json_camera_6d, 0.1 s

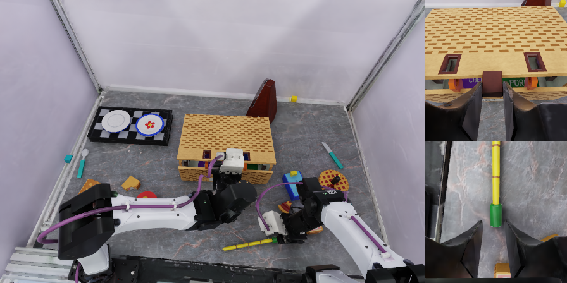R 211 294 804, -53 56 63, -18 -81 56, 32. L 42 75 789, 6 -69 72, 100 7 -2, 26. Camera 884, 2 -55 -83
{"right": {"position": [0.211, 0.294, 0.804], "rotation": [-0.826, -0.188, -0.531, -0.180, -0.805, 0.565], "gripper": 0.032}, "left": {"position": [0.042, 0.075, 0.789], "rotation": [0.036, -0.716, -0.697, 0.998, 0.068, -0.019], "gripper": 0.026}}

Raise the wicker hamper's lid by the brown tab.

{"right": {"position": [0.212, 0.290, 0.798], "rotation": [-0.827, -0.190, -0.530, -0.177, -0.806, 0.565], "gripper": 0.033}, "left": {"position": [0.046, 0.017, 0.748], "rotation": [0.023, -0.638, -0.770, 0.998, 0.054, -0.015], "gripper": 0.015}}
